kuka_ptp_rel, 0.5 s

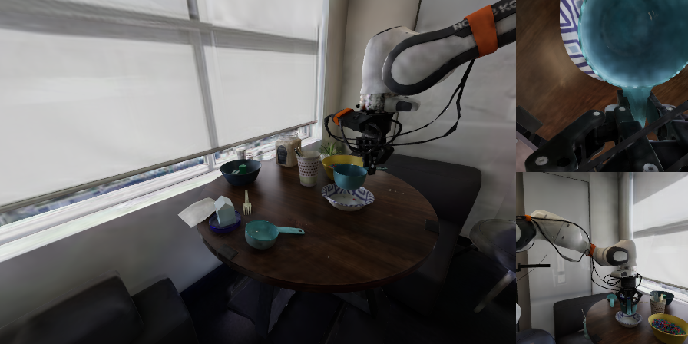R joints -14 -1 10 -115 -4 114 125, 548 -56 110, -1 -5 -100, 79 -61 2, 21. Camera 372 559 354, 68 -62 -38, -69 -72 -7

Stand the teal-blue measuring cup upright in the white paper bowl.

PTP_REL {A1 0.06, A2 2.56, A3 -0.09, A4 -3.35, A5 -0.70, A6 5.39, A7 0.52}
GRIP(0.0)
